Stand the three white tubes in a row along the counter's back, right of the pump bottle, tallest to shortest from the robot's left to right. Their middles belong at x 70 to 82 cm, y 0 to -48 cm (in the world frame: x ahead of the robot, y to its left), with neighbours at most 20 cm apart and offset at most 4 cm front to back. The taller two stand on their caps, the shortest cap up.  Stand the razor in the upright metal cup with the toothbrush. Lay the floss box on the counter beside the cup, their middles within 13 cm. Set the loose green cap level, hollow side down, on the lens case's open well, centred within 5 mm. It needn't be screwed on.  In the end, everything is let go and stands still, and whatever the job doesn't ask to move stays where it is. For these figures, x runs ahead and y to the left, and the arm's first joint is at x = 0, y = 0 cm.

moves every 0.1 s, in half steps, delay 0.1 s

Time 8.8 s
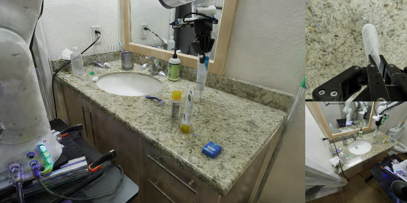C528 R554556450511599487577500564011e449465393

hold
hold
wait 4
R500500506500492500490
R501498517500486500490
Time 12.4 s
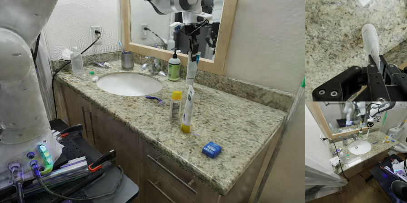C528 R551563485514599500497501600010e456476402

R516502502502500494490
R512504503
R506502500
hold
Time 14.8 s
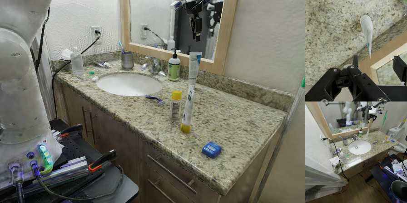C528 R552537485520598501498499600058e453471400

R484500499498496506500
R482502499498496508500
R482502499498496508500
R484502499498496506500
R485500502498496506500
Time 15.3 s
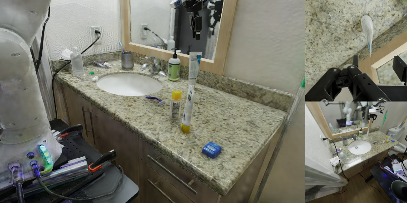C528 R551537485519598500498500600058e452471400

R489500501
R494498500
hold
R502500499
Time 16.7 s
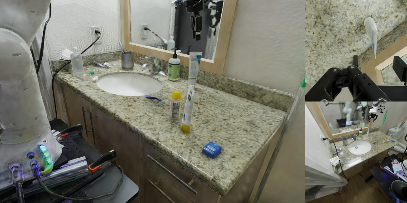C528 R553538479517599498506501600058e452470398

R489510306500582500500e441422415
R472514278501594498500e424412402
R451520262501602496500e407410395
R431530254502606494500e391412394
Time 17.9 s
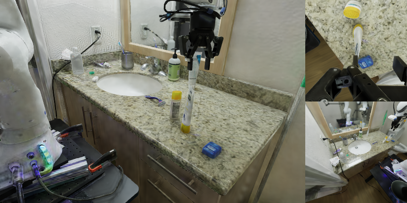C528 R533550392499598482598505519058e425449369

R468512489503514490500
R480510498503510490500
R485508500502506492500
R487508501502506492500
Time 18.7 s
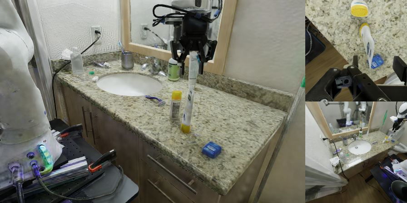C528 R529551391501599483599501513058e419448367

hold
R503500497
R505500497
R505500497
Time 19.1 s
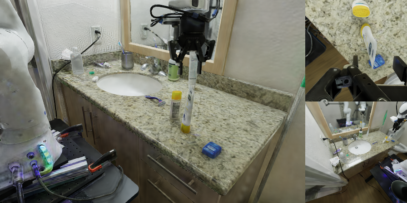C528 R528551391502599483599500512058e418448366

R505500497
R505500497
R504500499
R504502499
R504502501
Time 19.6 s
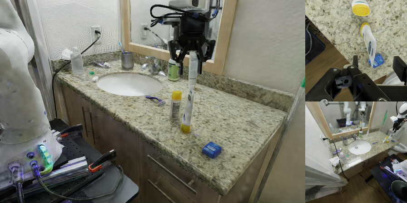C528 R529551391502598483599500513058e418448367

R504502501
R505530497500500500491
R507556491500498500491
R506574487500498500494
R504574487
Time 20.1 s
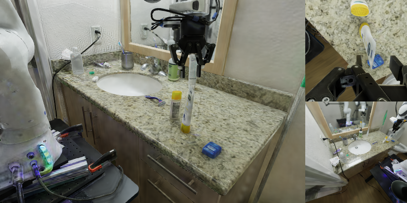C528 R529556390503598483599499513048e420448367

R502564486
R501550488
R501540490
R501532490
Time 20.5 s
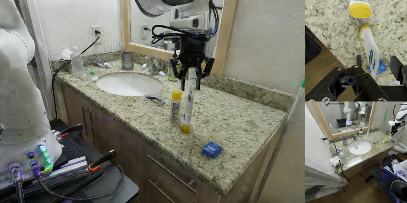C528 R530565389502598482599500514048e424449368

R500526492
R498524491
R498522491
R499522489
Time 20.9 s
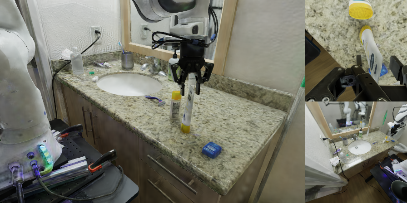C528 R530568389502598482599500514048e425449368

R501522490
R500516492
R500512492
R500506494
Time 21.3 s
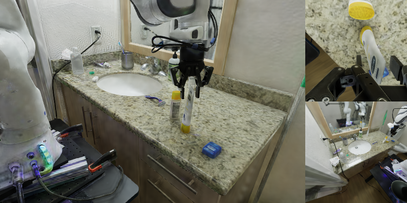C528 R530571388502598482599500514048e427450369

R500504494
R500504494
R500504494
R499504496
R499502498
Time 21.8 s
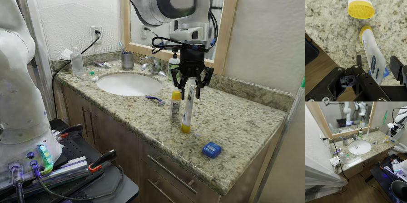C528 R530571387503598483599500513048e427450369

hold
hold
hold
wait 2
R498498501500500500460
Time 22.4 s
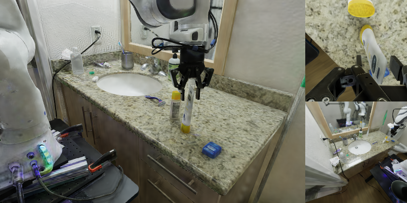C528 R530571387503598483599500514048e427450369

R498498501500500500460
R498498499500500500460
R498498499500500500465
R498498499500500500475
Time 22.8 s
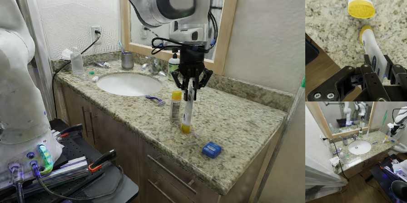C528 R530571387503598483599500514016e427450369

R498498499500500500484
R498498499499500502490
R498498499500500500490
R498482499500500500491
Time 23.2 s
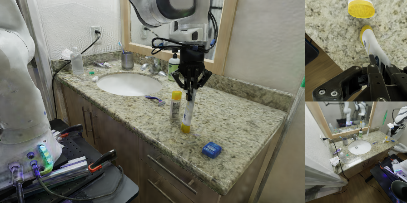C528 R530571387503598483599500514010e426450368

R498466499
R498452499
R496444499
R496454499
R498468499
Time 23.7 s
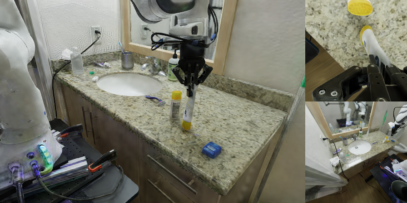C528 R530566387504598483599498513010e424449368

R498482501
R498490501500500506491
R499492502500500506491
R499490502
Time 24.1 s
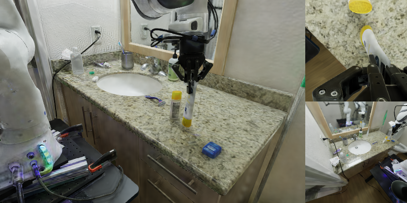C528 R530565387504598482599498513010e423449367

R501492502
R503494505
R503500505
R500502506
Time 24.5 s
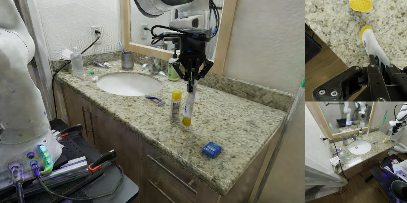C528 R530563387503598482599499513010e423449367

R501504504
R501506502
R502504501
hold
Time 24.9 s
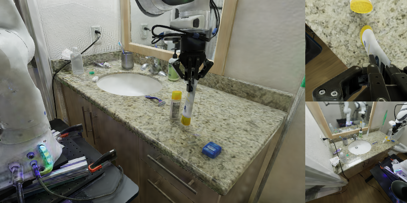C528 R530564387502598483599500513010e423449367

hold
hold
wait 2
R509498507500492500491
R517498513500486500491
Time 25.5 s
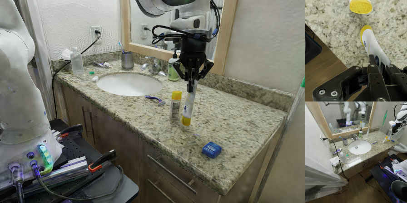C528 R530564387502598483599500514010e424449368

R534496526500474500491
R549498541500464500491
R562498553501456498491
R570500559501452498491
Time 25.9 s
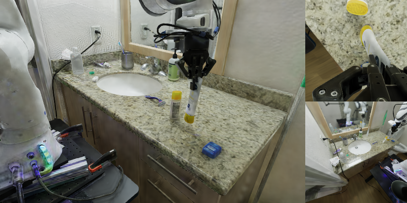C528 R534562390504598483596501527010e426450369

R576500563501450498491
R578500564501448498491
R578502564501446498491
R577502566502446499491
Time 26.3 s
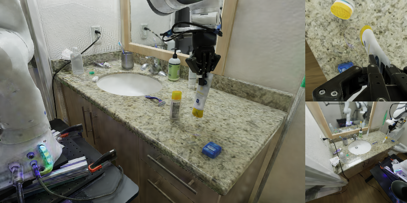C528 R544561400508598484584502554010e433452372

R575502567503446497491
R574500569503446497491
R572500570501446496491
R569502572501446496491
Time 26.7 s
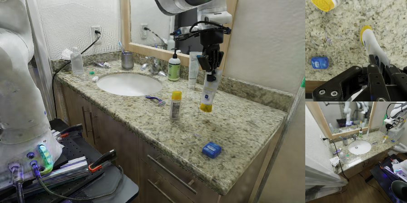C528 R553561409511599488566501575010e440455375

R567502573501448496491
R564504574503448497491
R562504576503446497491
R559502577503446497491
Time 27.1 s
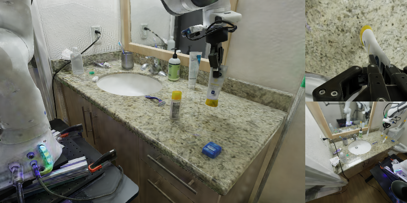C528 R561561419514599491544502590010e446459378

R557504578503446497491
R554504580503448497491
R550504581502448499491
R545506582502448499491
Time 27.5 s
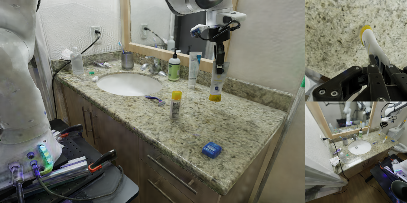C528 R566561429516599495520501598010e451463381

R539506582502448499491
R532506584502448499491
R528506585502448501491
R525506586502448501491
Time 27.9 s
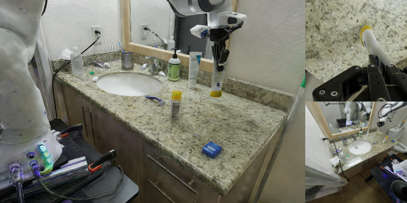C528 R570562444517599501489501599010e458468385

R526506584502448501491
R527506582502448501491
R523504558500464500491
R521508550500466500491
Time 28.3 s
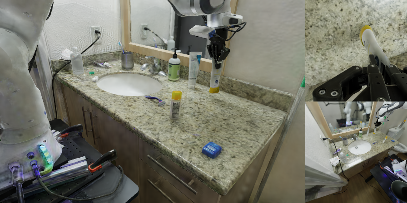C528 R572563456515599506464500593010e462474388

R521510543501466498491
R519508535501472498491
R517514528501480498491
R515516521499488498491
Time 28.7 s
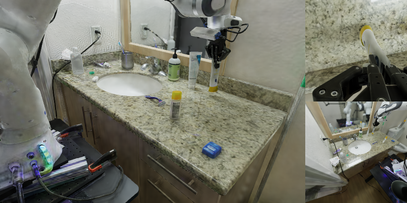C528 R573565462514599509451499587010e466478389

R513518518499492498491
R513512514499494498491
R512512510
R511512505
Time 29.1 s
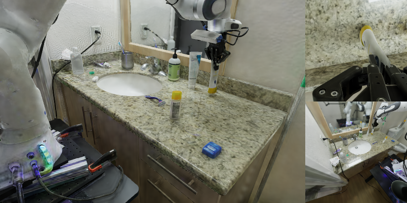C528 R573568464513599510448498585010e467481390

R512512503
R512514501
R512512501
R512508501497500495491
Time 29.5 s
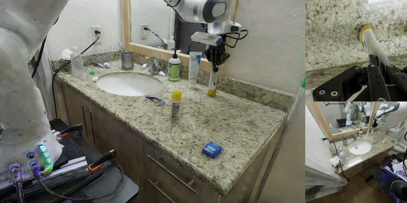C528 R573571465512599510447498585010e468482391

R514502502498500493491
R514498502498500493491
R514496502498500493491
R514496502498500493491
R512498501498500493491
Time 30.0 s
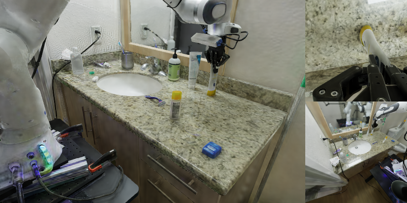C528 R573571465512599510447498585009e469482391

R512498501498500493491
R510500503
R505500504
hold
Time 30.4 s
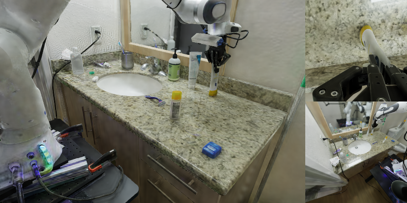C528 R575571465514599509446500584009e469482391

hold
hold
hold
hold
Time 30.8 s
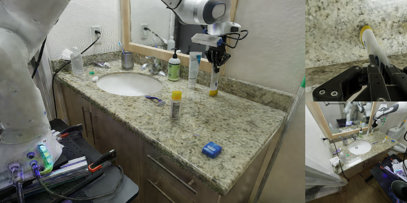C528 R575571465515599509447500585009e469483391

hold
R498500499500500500530
R498500499500500500530
R499500498500500500528
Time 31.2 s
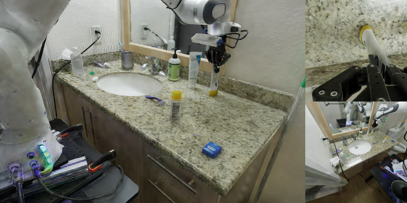C528 R575571465515598509447500585020e469483391

R499500498499500502519
R495488496499500502510
R493474494
R490448493
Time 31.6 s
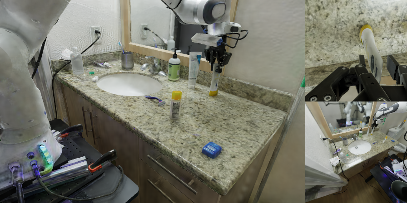C528 R575571465515598509447500585039e468482391

R484426489
R478412483499500504512
R474408482499500504512
R472424482498500506515
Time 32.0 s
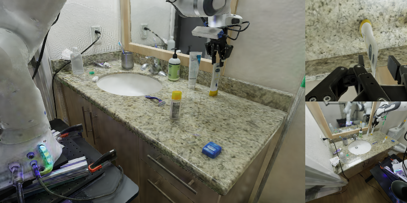C528 R575560465518598509447501585051e466479390

R474442482500500508506
R477468485500500508505
R480486488502500509500
R482496491502500509500
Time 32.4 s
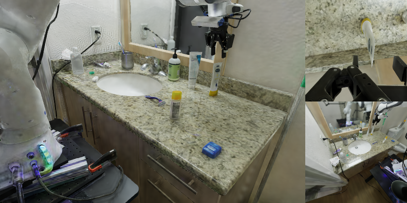C528 R574553464518598508447502585057e464476389

R481498493502500509500
R481498493502500509500
R481498493502500509500
R485496494502500507500
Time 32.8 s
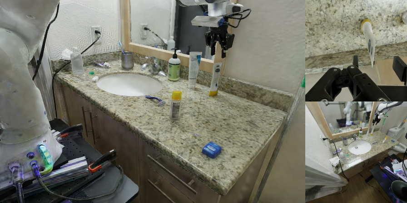C528 R573553464516598508448502585057e464476389

R489494495
R492496498
R494498498
hold
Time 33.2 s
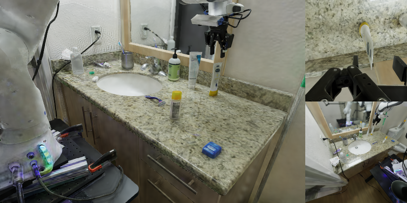C528 R572552463515599509449500586057e464476389

hold
hold
hold
hold
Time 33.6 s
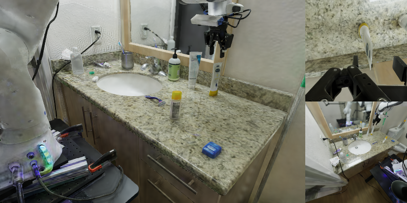C528 R572553463514599509448500585057e464475389

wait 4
R502500501e498498499
R497498495499502498500e492492498
R490496485497506495500e481478493
R480494474498510493500e468464487
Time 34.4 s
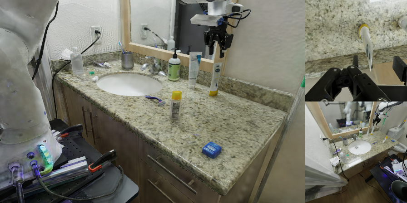C528 R571553463514599509447500585057e462474388

R472492459496514491500e454450481
R460492445494520490500e438438476
R447492431495526488500e423430470
R436492417495530488500e410424466
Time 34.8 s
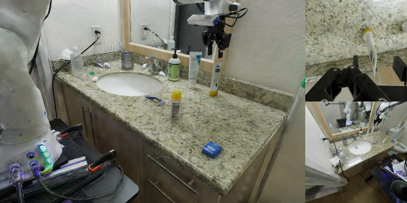C528 R567552457518598506452503588057e456468385

R423496405496532486500e397420460
R412500394496532484500e384422455
R402504385496534484500e374426452
R393508378498534485500e367432450
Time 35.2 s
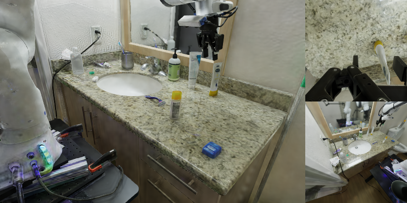C528 R557552443523597503466506594057e443458380

R388512375501536484500e363440449
R385516378502534484500e361450448
R380520387502532484500e363460449
R379524399504530485500e366470452
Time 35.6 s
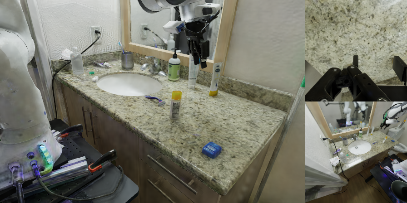C528 R541556424527596499482505598057e426450373

R384524409506530485500e374480454
R394524418506526485500e385488457
R408520430506524487500e399494461
R424514445505520489500e414498467
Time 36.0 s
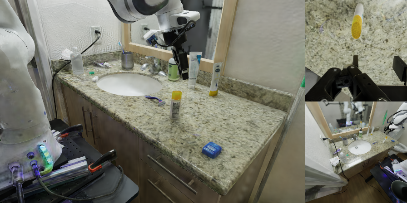C528 R524562410530595499496503600057e410448367

R444508463505514489500e432502475
R468500481505510491500e455502483
R490492493503506490500e476502489
R506488502500504492500
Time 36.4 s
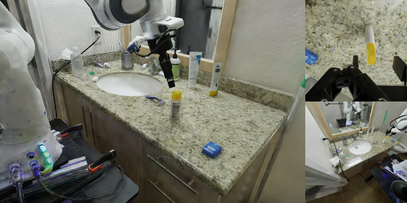C528 R515565404531595499502500600057e402447363

R514486508500502494500
R518486511500502494500
R518486511500500494500
R518486511500500494500
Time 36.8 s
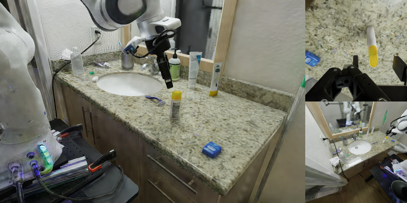C528 R515565404532595499503500600057e400448363

R516488511
R512490510
R510494509
R507498506
